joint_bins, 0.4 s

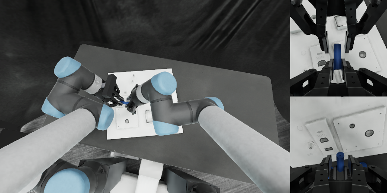R joints -160 -79 129 -150 -62 112, 359 144 106, 0 50 -87, -100 0 0, 30. L joints -192 -92 142 -146 -119 76, 358 188 105, 0 -49 -87, -100 0 1, 14. Camera 143 26 758, 37 7 -93, 18 -98 0

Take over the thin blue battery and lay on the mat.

122 114 127 146 129 122 91 128 128 128 128 128 128 0
